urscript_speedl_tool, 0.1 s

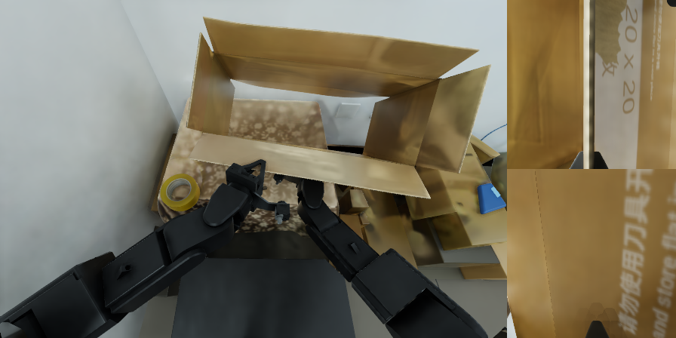R 175 543 350, 16 7 98, 3 -100 6, 0. L 14 400 237, 47 22 85, -4 97 -23, 4. Base. Camera 653, -1 87 49, 100 1 0

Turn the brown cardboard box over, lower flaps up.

speedl(in_tool([0.034, 0.100, -0.107, 0.26, 0.01, 0.09]), a=5) # right
rq_move(255) # right
speedl(in_tool([-0.041, -0.158, -0.032, -0.37, -0.03, 0.10]), a=5) # left
rq_move(255) # left
set_base([0.000, 0.000, 0.00])
